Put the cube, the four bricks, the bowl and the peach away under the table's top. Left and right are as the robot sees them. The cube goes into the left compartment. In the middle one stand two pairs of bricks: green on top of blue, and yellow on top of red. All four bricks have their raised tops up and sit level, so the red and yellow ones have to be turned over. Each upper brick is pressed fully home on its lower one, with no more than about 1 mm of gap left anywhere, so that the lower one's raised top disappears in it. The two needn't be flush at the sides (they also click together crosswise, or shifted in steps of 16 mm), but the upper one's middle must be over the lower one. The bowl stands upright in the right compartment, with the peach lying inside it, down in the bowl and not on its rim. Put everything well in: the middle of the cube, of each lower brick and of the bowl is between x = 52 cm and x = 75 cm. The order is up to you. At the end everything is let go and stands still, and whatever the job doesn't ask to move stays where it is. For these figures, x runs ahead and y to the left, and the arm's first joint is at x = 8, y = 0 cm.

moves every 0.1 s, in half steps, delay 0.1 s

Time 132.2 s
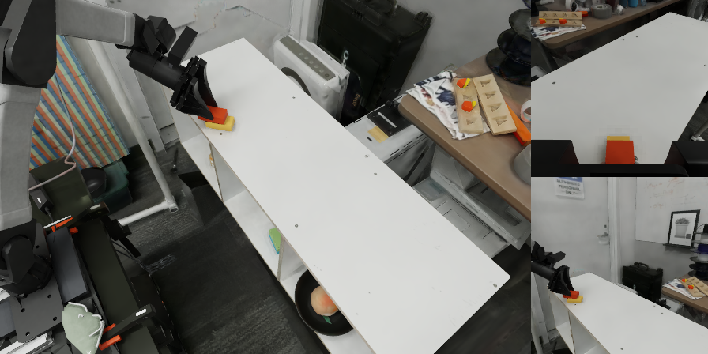C556 R467638387586546481479499402028

R496488502
R496488502
R496488502
R498488502
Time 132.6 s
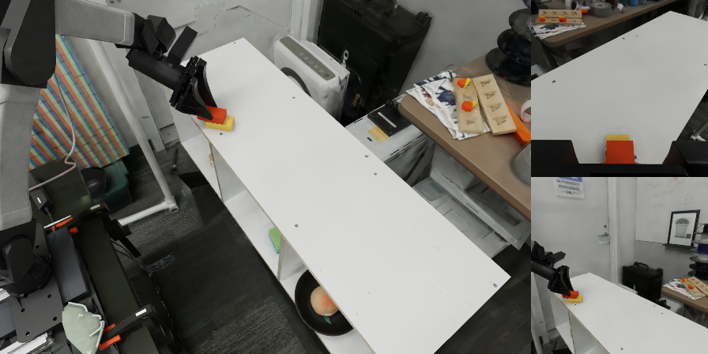C556 R467638387586548481480498402028

R502490502
R504490500
R504490500
R504492498
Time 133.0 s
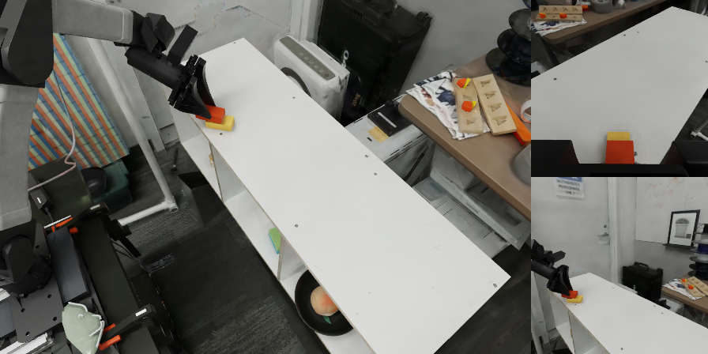C556 R466637388585550482480499402028

R504494498
R504496498
R504498498
R504500498
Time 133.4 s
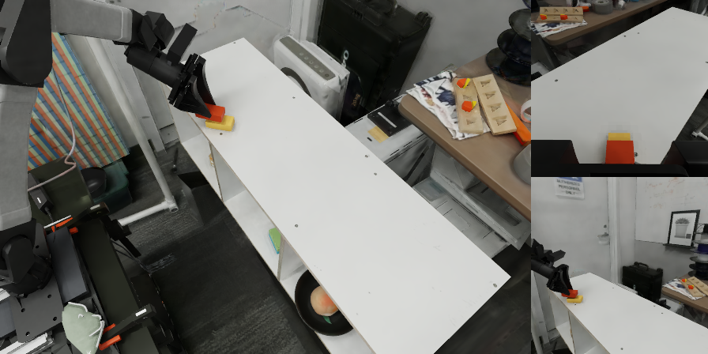C556 R466636388585549482480500402028

R504500498
hold
hold
hold
hold
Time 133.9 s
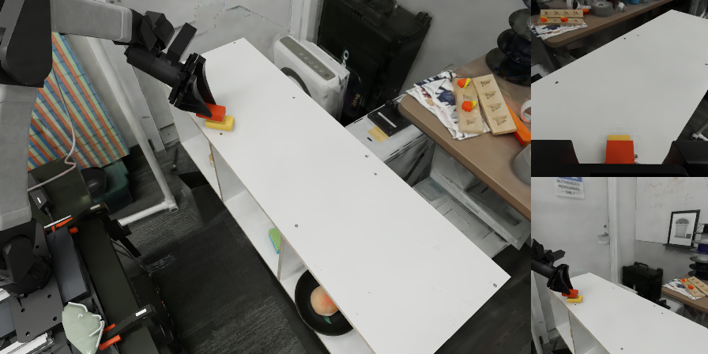C556 R467636388586548482480500402028

hold
hold
R508502497
R515500496500502498490
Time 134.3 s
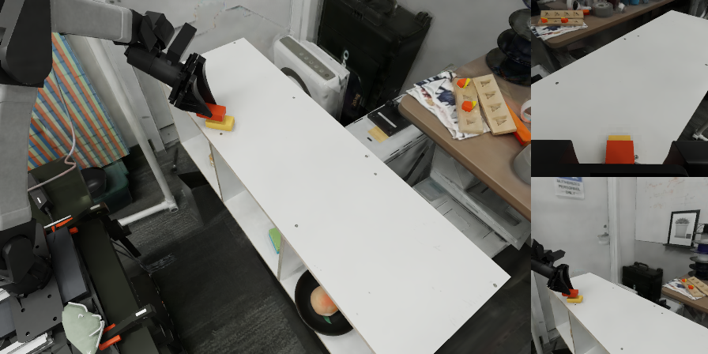C556 R467636388586548482480500402028

R521498496
R518496498
R521502496
R523504496502502498490
